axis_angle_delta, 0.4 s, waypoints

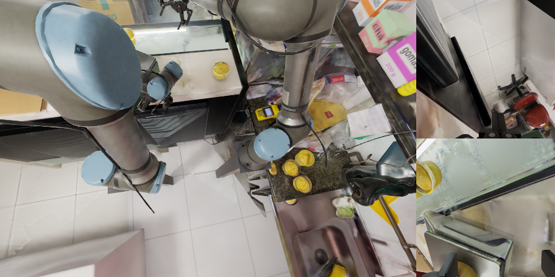R 666 25 201, -12 54 -83, -42 -79 -46, 87. L 314 244 11, -19 71 -68, -89 16 42, 0. Camera -113 -3 746, 29 -12 -95, -15 -99 7

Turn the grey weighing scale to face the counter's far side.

right position: 0.0 0.0 0.0; rotation: 0.72 0.66 0.22 0.1; gripper: 8.7
left position: 0.0 0.2 0.3; rotation: 0.86 -0.51 0.00 2.7
